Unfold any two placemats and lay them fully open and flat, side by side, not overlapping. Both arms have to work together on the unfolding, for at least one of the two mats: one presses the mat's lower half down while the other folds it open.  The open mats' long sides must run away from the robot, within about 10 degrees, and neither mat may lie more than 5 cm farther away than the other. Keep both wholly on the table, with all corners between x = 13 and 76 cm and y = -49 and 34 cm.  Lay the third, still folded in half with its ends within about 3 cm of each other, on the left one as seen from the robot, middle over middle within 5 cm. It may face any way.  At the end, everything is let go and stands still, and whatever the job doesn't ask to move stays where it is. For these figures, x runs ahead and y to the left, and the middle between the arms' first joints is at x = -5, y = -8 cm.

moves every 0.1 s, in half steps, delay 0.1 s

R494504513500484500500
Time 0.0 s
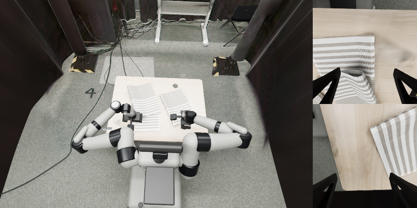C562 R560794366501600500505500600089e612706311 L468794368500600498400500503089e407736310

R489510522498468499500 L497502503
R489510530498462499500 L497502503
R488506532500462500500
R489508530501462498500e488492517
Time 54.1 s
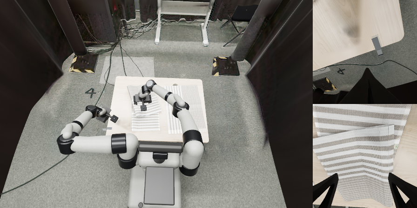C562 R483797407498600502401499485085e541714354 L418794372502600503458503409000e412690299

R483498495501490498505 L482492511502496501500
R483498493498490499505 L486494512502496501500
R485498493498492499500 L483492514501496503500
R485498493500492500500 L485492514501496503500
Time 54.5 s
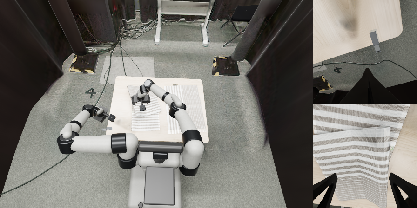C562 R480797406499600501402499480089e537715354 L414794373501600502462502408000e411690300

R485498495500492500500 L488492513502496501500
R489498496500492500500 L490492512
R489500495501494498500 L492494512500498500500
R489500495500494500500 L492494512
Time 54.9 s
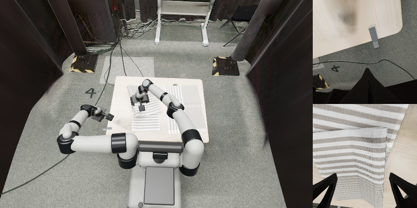C562 R478797406499600501403499476089e534715354 L411793373501600501465502406000e411691300

R490498497 L492492512501498503500
R494498498498494499500 L498494512
R493498496499494497500 L496494513
R489500495e496506501 L493492515501498503500
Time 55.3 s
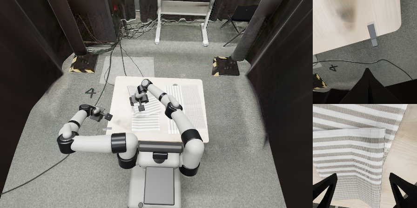C562 R477797406499600501403500474089e532715353 L408793373501600500467501406000e411691300

R489500495500494500500e497508501 L495492515
R493500496501494498500 L497494516
R493498496501494498500 L496494513502498501500
R489496495500494500500 L498494512
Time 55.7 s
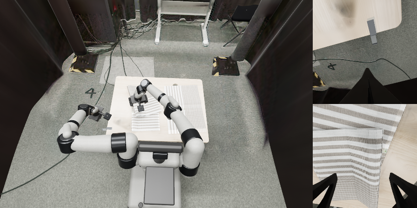C562 R475797405499600500404499472089e531716353 L406793373500600500469500405000e411691301

R495500496501494498500 L496494513
R497500497 L496494513502500501500
R497498497 L500494515
L506494514
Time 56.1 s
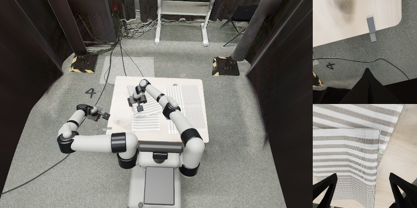C562 R474797405499600501405499470089e529717353 L404793373500600500471500404000e411691301

L507494513
L507494513
L507494513
L505496510
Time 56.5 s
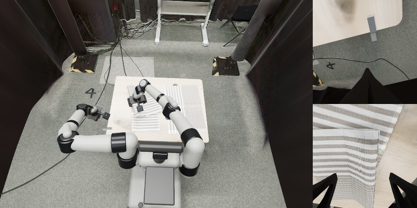C562 R474797404499600500405499469089e529717353 L404793374500600500471500404000e411691301

L502496507
L501496504
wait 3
R503528490500498500500
R508556481
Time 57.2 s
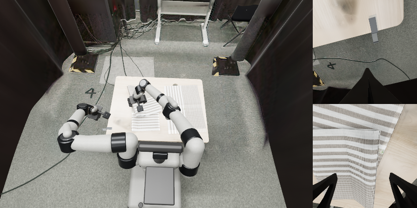C562 R474797404500600501405501468089e529717353 L405793374500600500470500405000e411691301

R506556479497498501500
R507558490
R501566496
R495560488e495540496
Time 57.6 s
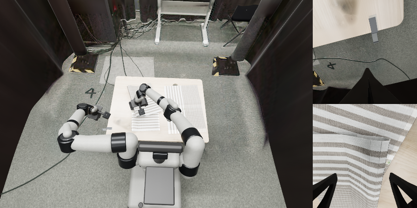C562 R476808403502600502406502467089e531723353 L405793374500600500470500405000e411691301

R493540483494500505500
R494522492
R494510494499500502460
R492504493499500502460
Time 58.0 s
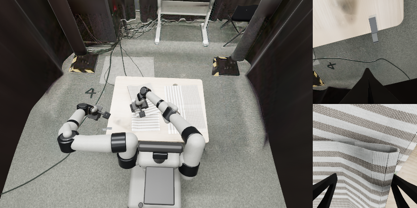C562 R477815402501600501405501467082e530728353 L405793374500600500470500405000e411691301

R497502497499500502460
R496498501499502502460
R496498501499502502462
R497500501499502502478
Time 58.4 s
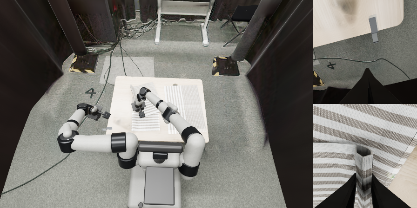C562 R476816401501600500406501467016e530728353 L405793374500600500470500405000e411691301

R497500501499500502491
R498500499499500502491
R499502497500500500491
R508464500
